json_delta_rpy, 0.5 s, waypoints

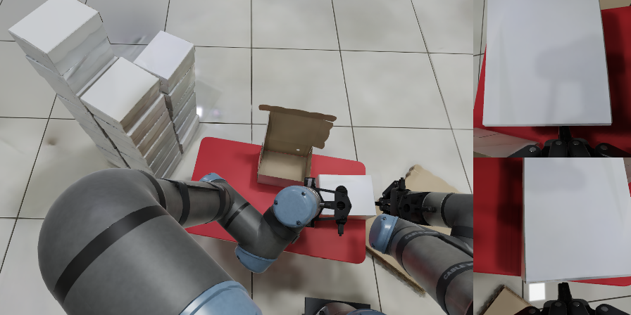R 335 -354 42, 31 36 -88, 93 6 36, 1. L 323 -181 37, 35 -32 -88, -93 -6 -35, 0. Camera 25 16 886, 43 3 -90, 11 -99 2

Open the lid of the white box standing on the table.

{"right": {"position": {"x": -21.1, "y": 2.6, "z": 18.0}, "rotation": {"roll": 0.2, "pitch": -2.8, "yaw": 0.0}, "grip": 0.00}, "left": {"position": {"x": -18.5, "y": -5.4, "z": 20.0}, "rotation": {"roll": 0.1, "pitch": -3.2, "yaw": 0.0}}}
